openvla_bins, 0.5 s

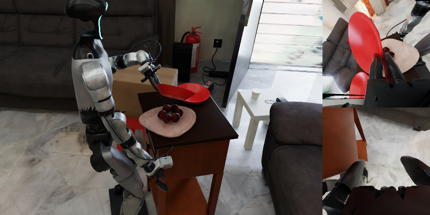R 16 321 1123, 57 70 43, 13 43 -89, 78. L -13 -87 1140, 45 83 -33, -82 53 23, 6. Camera 1509, 0 -80 -60

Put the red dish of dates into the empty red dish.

128 128 128 128 128 128 255 140 122 147 150 128 121 0
